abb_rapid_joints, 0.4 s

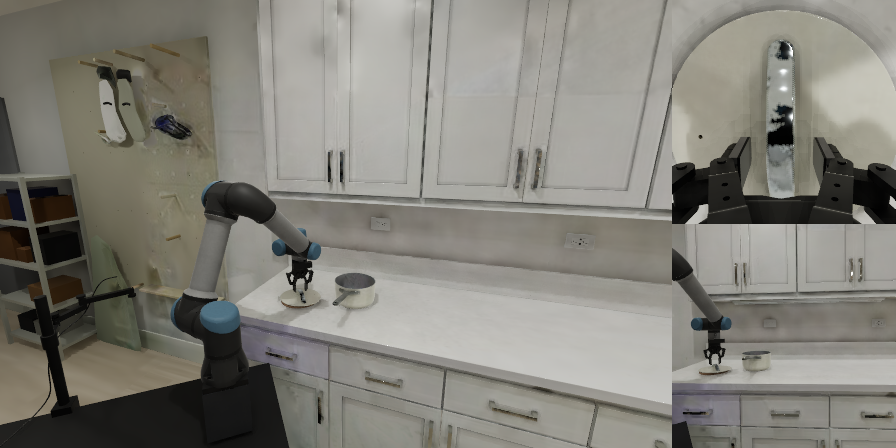R joints -143 -67 108 -131 -90 129, 366 447 63, 0 0 -100, -100 2 0, 44. Camera 34 -975 724, 34 91 -22, 94 -34 0
MoveAbsJ [-142.7,-67.3,108.1,-131.0,-90.1,128.5], vmax, fine, tool0;
g_MoveTo 44.1;

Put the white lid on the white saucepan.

MoveAbsJ [-142.7,-66.0,108.5,-132.4,-90.0,128.4], vmax, fine, tool0;
g_MoveTo 3.1;
